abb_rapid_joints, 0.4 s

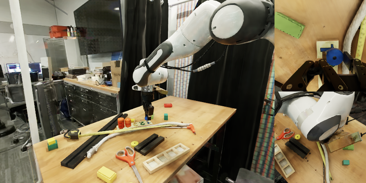R joints 3 29 -13 -99 7 128 -74, 661 -93 54, 1 -2 -100, -88 48 -2, 36. Camera 130 478 406, 71 -66 -24, -69 -73 -4
MoveAbsJ [3.3,28.7,-12.7,-99.1,7.3,127.6,-74.2], vmax, fine, tool0;
g_MoveTo 35.6;

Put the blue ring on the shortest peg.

MoveAbsJ [2.0,30.6,-11.6,-96.4,8.3,126.0,-77.5], vmax, fine, tool0;
g_MoveTo 16.0;
